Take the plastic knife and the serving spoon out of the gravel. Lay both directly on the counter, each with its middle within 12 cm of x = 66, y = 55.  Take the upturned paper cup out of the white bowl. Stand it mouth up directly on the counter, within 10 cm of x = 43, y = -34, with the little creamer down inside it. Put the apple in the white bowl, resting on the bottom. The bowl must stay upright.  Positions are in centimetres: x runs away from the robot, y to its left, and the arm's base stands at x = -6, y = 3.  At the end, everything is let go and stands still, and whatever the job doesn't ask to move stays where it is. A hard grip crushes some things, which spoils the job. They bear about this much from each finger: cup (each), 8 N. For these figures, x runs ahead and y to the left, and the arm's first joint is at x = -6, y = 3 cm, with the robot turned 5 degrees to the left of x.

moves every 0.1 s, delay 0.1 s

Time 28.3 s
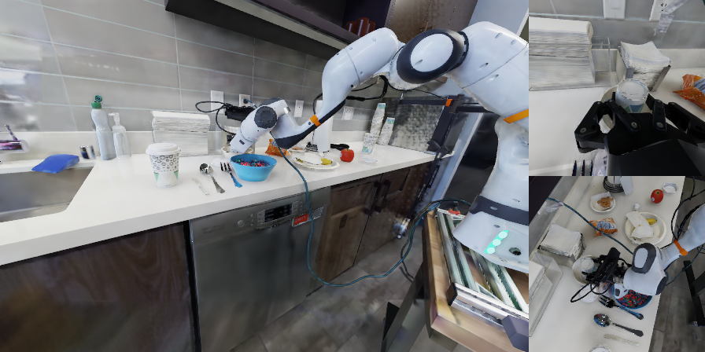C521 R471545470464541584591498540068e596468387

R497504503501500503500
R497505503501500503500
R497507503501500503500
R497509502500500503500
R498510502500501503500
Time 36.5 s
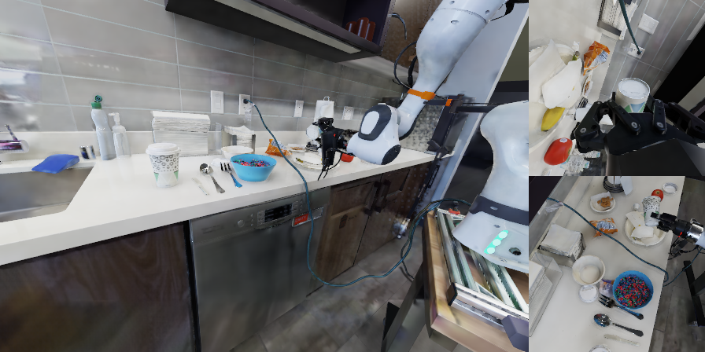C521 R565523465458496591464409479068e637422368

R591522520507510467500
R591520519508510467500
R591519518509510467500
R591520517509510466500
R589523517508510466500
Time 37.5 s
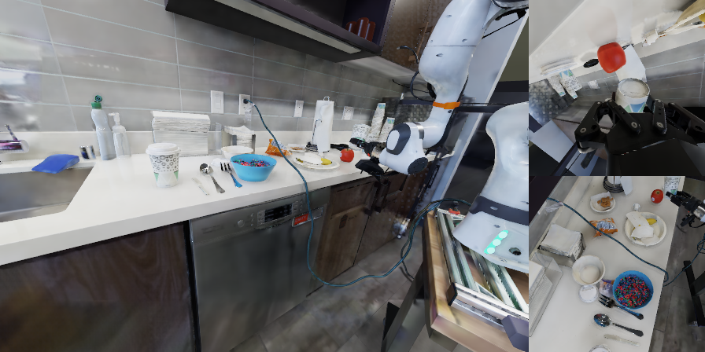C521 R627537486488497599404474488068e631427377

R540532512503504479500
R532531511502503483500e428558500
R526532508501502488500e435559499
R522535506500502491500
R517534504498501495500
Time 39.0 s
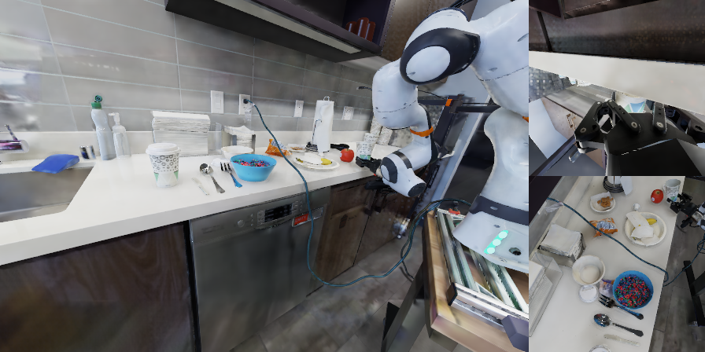C521 R638555490491493599400503491068e596460377

R513505493496503504500
R514505493496503504500
R514505494496503504500
R512503494497502503500
R510501495498502502500
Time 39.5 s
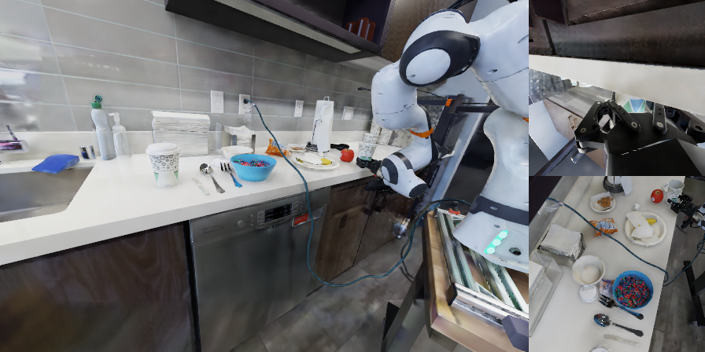C521 R640557488492495600400501492068e595461376

R506499497
R503498499
R500497500
R499497501
R498497501
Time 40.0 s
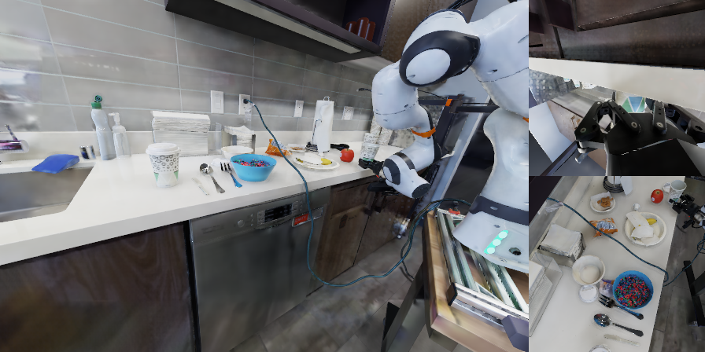C521 R642557488494496600400500494068e595461376

R498498500
R499499500
hold
hold
hold
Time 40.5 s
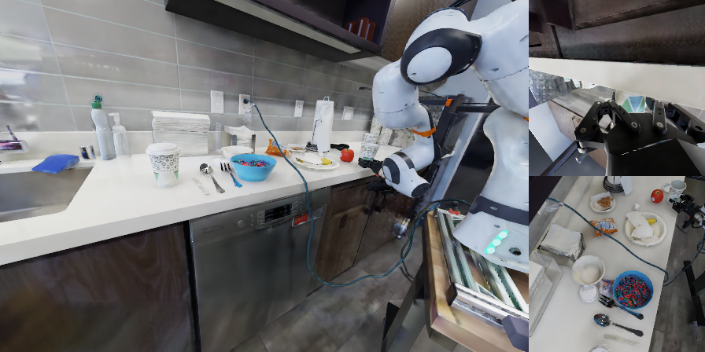C521 R641556488494496600400499494068e596460376

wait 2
R499500500500500499521
R499500500500500499521
R499500500500500499517
R499500500500500499507
R500499492499500500500
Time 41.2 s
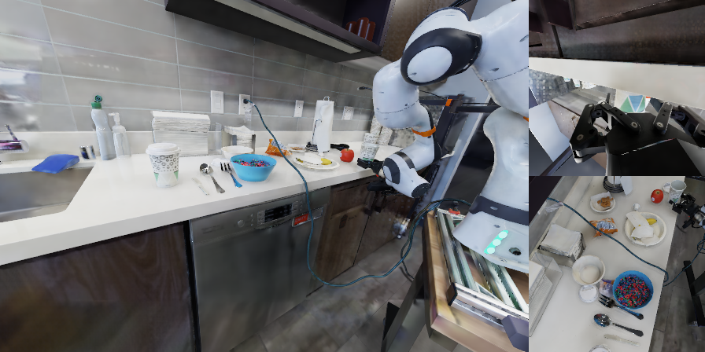C521 R641556488494496600400499494089e596460375

R500498483e498495484
R501495470498502503500e502486475
R501493460498503506500
R501488453498509513500
R501485450498514519500
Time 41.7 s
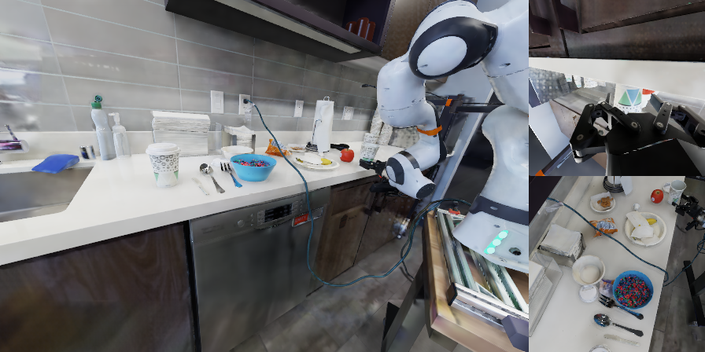C521 R642556481496498600400498496089e597456371

R500483459499520525500
R498483468500523529500e546443486
R497483481502526530500e546450496
R497483490503528530500
R496482496504528530500
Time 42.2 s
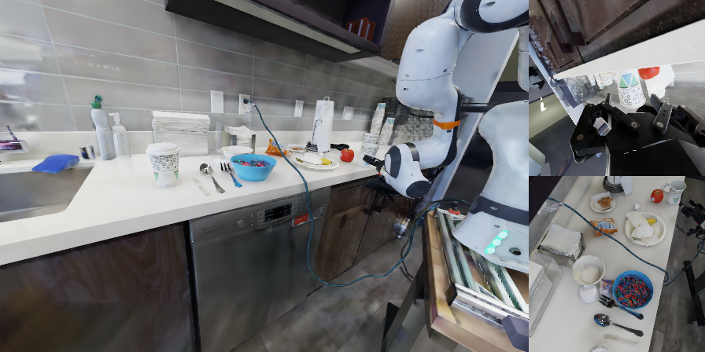C521 R641550467523500597409466522089e609439363

R495481500504528530500
R494480500504528531500
R493479499503528531500
R491478497502527532500
R489477496502526532500
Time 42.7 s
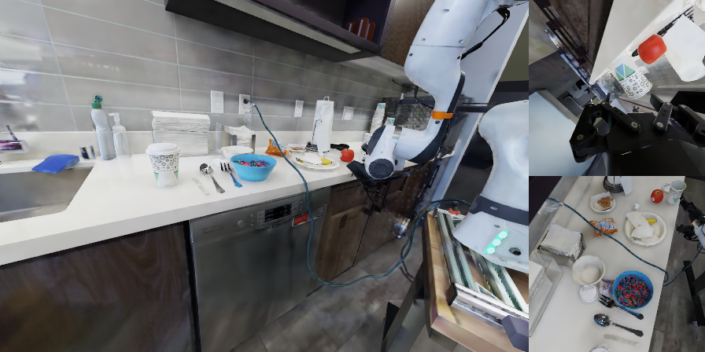C521 R638544466552510585439435545089e624428366

R488477496502526532500
R488476496502526532500
R487477498503527531500
R487477501504528530500
R485480506505529528500
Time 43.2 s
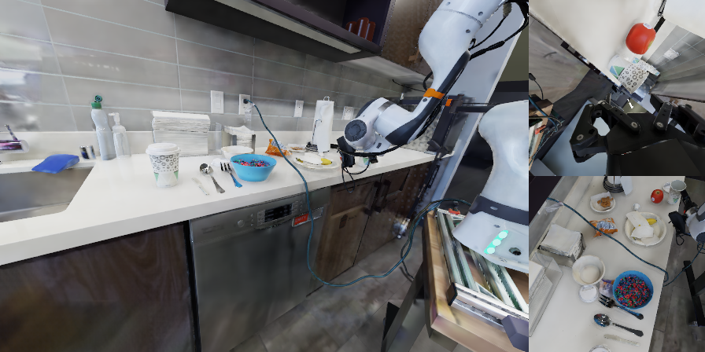C521 R632538465566535566486419557089e640421369

R484482510507530527500
R481487515508530526500
R477492520509531526500
R473499525510531526461
R471503531511532525461
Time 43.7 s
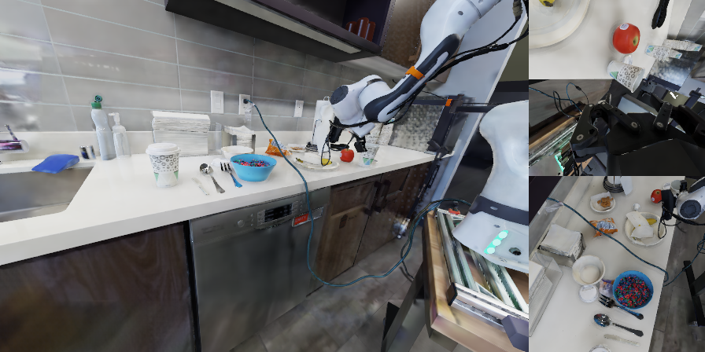C521 R626533469569559542535422552085e644420371

R469506534512532523465
R468509536512532522475
R467511537512532521485e452523516
R467513537512533521495e456524519
R466514535511533521500
